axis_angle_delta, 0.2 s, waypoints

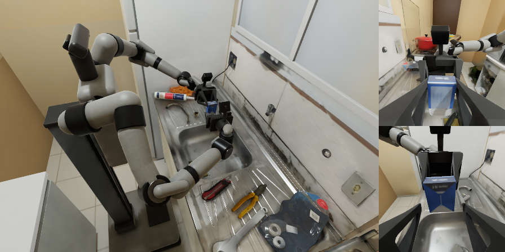R 446 -32 254, -1 99 -12, 100 0 -9, 69. L 446 -5 290, 1 -100 -1, -100 -1 8, 43. Camera 127 -670 854, 22 68 -70, 95 -30 0

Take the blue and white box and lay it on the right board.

right position: 0.0 0.9 0.0; rotation: 1.00 -0.05 -0.03 0.9; gripper: 7.0
left position: 0.0 0.0 0.0; rotation: -0.35 -0.89 -0.28 0.1; gripper: 3.0
